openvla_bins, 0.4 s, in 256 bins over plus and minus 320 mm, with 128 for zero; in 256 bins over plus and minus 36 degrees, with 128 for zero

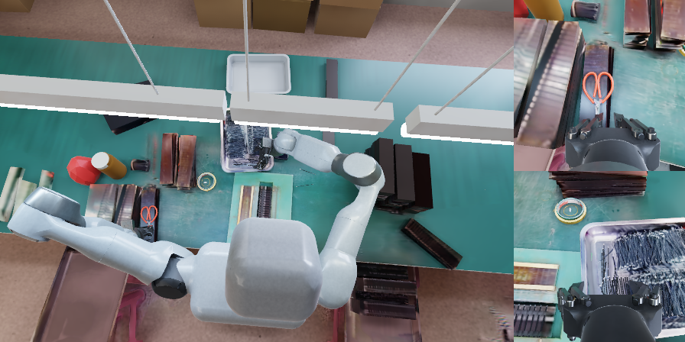R -14 -55 1392, -46 22 86, 2 -96 26, 84. L -480 251 1267, -6 -2 100, 99 -13 5, 21. Camera 1386, 1 -32 -95

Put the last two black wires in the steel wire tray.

206 146 134 121 135 132 242 128 128 128 128 128 128 63
